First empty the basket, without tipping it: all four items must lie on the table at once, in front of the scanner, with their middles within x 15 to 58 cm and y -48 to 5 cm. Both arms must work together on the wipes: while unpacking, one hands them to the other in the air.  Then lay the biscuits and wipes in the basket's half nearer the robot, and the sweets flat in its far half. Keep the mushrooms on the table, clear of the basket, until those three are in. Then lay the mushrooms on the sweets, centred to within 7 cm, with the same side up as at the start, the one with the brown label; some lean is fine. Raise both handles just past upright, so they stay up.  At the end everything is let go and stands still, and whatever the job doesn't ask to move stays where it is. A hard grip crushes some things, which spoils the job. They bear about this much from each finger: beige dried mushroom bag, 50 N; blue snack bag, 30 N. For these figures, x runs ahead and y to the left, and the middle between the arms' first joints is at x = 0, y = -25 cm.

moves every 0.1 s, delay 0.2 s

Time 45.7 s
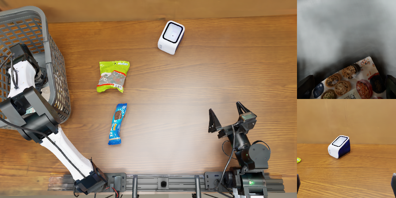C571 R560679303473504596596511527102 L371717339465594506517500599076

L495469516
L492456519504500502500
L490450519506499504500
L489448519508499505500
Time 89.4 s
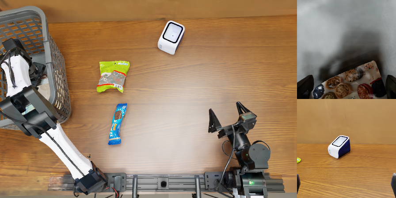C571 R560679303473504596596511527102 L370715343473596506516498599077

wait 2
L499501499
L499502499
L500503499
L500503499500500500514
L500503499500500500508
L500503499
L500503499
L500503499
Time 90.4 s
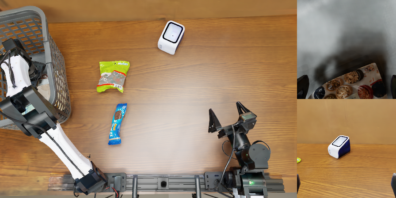C571 R560679303473504596596511527102 L369715343473596506516498599087

L501503499
L501503498
L502503498499501499517
L502503498499501499517
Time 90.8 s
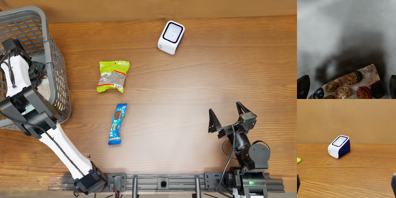C571 R560679303473504596596511527102 L369715344472596507516498599086

L502503498499501499508
L501503498
L501502499
hold
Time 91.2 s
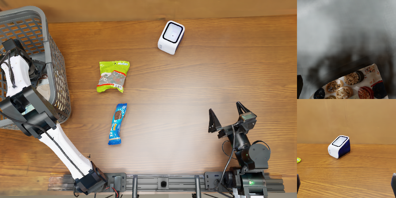C571 R560679303473504596596511527102 L369716343472596506517498599102

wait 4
L502501502501501499500
L503502503502503499500
L504503503503504498500
L505502503503505498500
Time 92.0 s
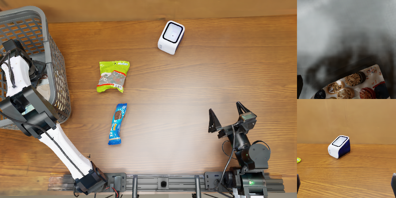C571 R560679303473504596596511527102 L369717343473596506517498598102

L504499502502504498500
L504499501502503498500
L504499501502502498500
L504499501502501497500
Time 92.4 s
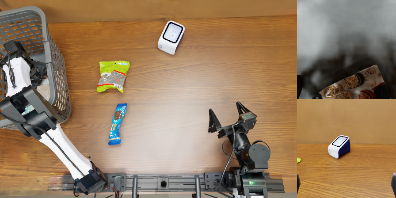C571 R560679303473504596596511527102 L369718343472596508521498598102

L503499501501501497500
L503499501
L503499502
L503500502
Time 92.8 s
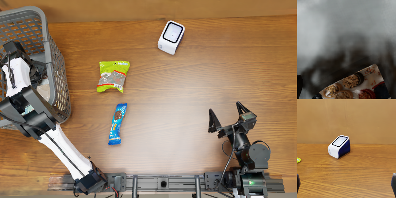C571 R560679303473504596596511527102 L369718343473596509522497598102

L502500502
L502499502
L502499503
L501499503
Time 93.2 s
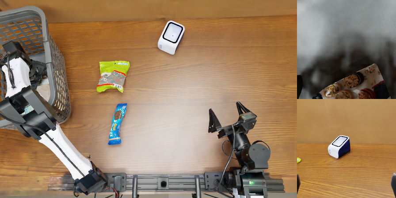C571 R560679303473504596596511527102 L369717343474596510522496597102

L500499503
hold
hold
L498500500
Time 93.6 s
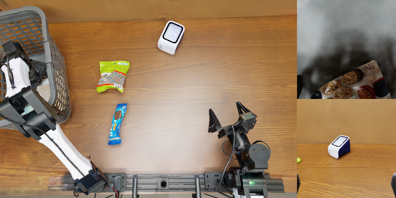C571 R560679303473504596596511527102 L370717343476596510523496597102

L497500500
L497500500500499502495
L497500500500499502495
L497500500500499502495
L498500500
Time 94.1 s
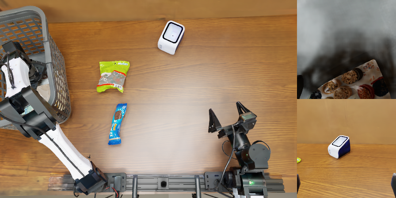C571 R560679303473504596596511527102 L370717344476597510522495597099

hold
L499501498
L499501498
L500501498
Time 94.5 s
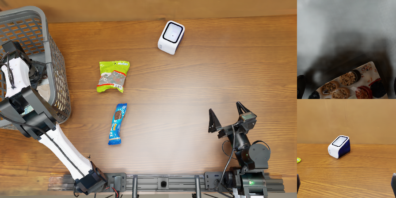C571 R560679303473504596596511527102 L370717344475596511522494597095

L500501497499500500495
L499501497499500500495
L500501498
L501501498
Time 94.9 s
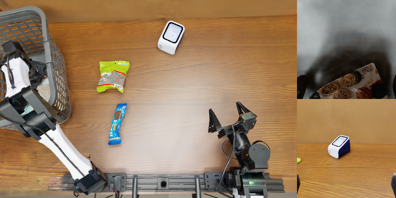C571 R560679303473504596596511527102 L370717344475596511522494597092

L501501498
L501501498
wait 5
L500500499500500500495
L500501499499500500495
hold
hold
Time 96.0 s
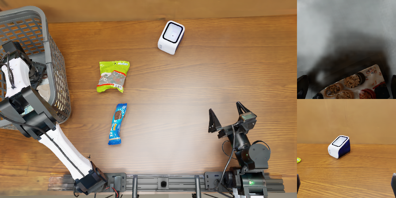C571 R560679303473504596596511527102 L370717344474596510522495598088

hold
hold
L501500501501500499495
L501500501501500499495
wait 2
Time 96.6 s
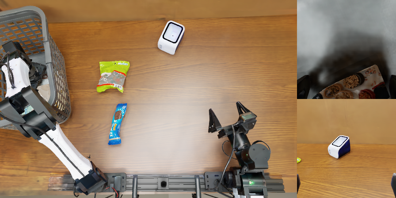C571 R560679303473504596596511527102 L370717344474596510522496598084

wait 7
L500500500500500500495
L500500500500500500495
L500500500500500500495
L500500500500500500495
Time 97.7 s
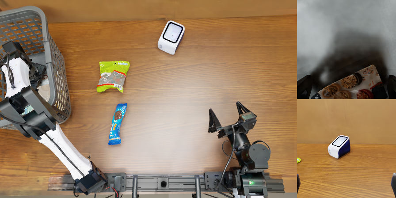C571 R560679303473504596596511527102 L370717344474596510522496598080

L500500500500500500495
hold
L500500500500500500508
hold
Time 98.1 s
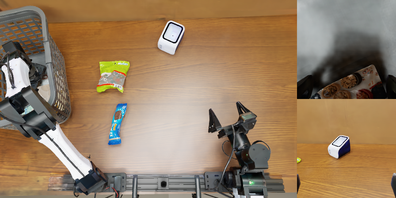C571 R560679303473504596596511527102 L370717344475596510522495598078

hold
hold
L500500500500500500506
hold
hold
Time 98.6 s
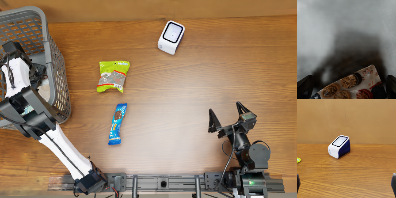C571 R560679303473504596596511527102 L370717344475596510522495598078

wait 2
L498499501500500501500
L496498501
L494497502499500502500
L493496503499500503500
L491494504499500504500
L489493505500500505500
L489491505500500506500
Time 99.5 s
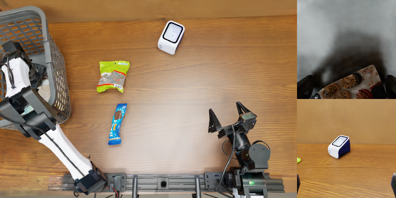C571 R560679303473504596596511527102 L370717343475596510522496598078

L488489505500500506500
L486488505500500507500
L486486505499500508500
L486486504499500508500
L485486504499500508500
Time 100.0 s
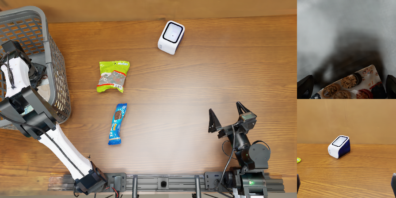C571 R560679303473504596596511527102 L369717344474596509522496598078

L487488503499500507500
L488489503499500507500
L489491503499500506500
L490491503500500506500
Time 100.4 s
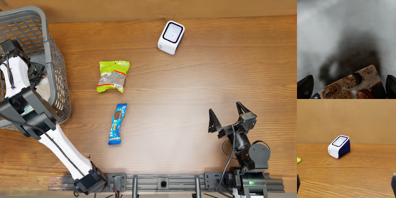C571 R560679303473504596596511527102 L368715343472596509522497598078

L490491504500500505500
L490491504500500505500
L491492504500500505500
L495497501499500503500
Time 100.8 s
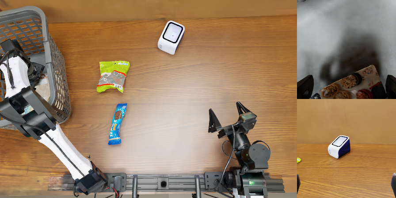C571 R560679303473504596596511527102 L367714344470595509522498598078

L498501500
hold
hold
hold
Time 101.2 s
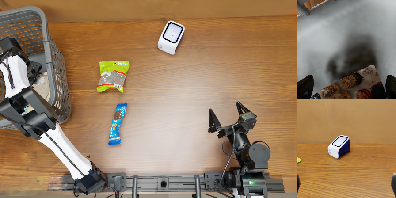C571 R560679303473504596596511527102 L365713344467594508522499598078

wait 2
L500494501
L499489501500500501500
L498484503
L497483502501500502500
